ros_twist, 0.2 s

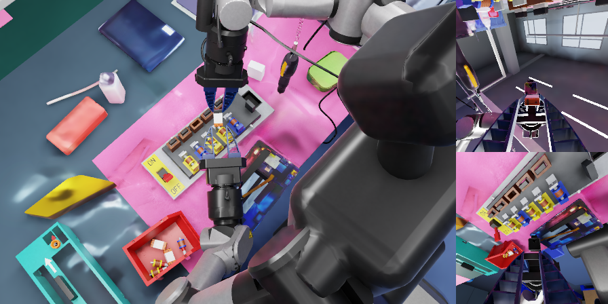R 383 -3 227, -18 35 -92, -69 -71 -14, 22. L 349 29 193, 74 -65 17, 65 76 9, 36. Camera 62 298 1150, 23 -24 -94, -73 -69 0

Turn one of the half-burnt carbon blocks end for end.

right_twist: {linear: {x: 0.000, y: 0.000, z: 0.000}, angular: {x: 0.00, y: 0.00, z: 0.00}}
right_gripper: {position: 0.000}
left_twist: {linear: {x: 0.018, y: -0.014, z: 0.004}, angular: {x: 0.00, y: 0.00, z: 0.00}}
left_gripper: {position: 0.036}
